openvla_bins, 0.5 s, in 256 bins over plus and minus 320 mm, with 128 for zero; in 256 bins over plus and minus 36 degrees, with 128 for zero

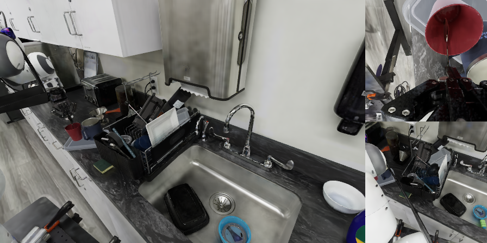R -577 -1 930, 36 91 21, 67 -40 63, 2. Camera 605, -4 -86 -51

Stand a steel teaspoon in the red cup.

128 133 131 128 128 128 0
